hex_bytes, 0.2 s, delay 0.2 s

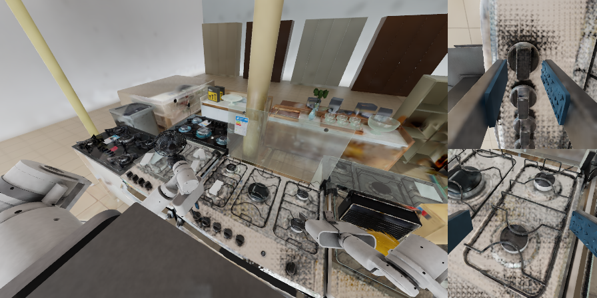R 371 603 328, 6 64 76, 100 0 -8, 94. L -149 702 418, 3 100 6, 50 -7 87, 31. Base. Head 28 38. Camera 770, 0 60 80, 100 0 0

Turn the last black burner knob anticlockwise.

8008008008008008000007CA80785F7E07E180EBB0800800800800800
